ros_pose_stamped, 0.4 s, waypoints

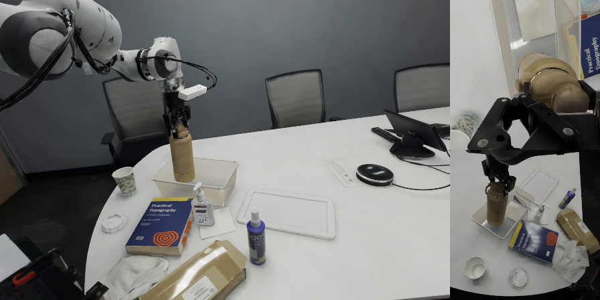R 740 113 278, -5 -2 -100, -99 -12 5, 65. Camera 118 -541 634, 72 52 -46, 54 -84 -10
pose: {position: {x: 0.7396, y: 0.1135, z: 0.2781}, orientation: {x: 0.748, y: -0.663, z: -0.010, w: 0.023}}
gripper: {position: 0.0654}

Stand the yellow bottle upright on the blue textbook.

pose: {position: {x: 0.6714, y: 0.1139, z: 0.3757}, orientation: {x: 0.748, y: -0.663, z: -0.020, w: 0.025}}
gripper: {position: 0.0256}
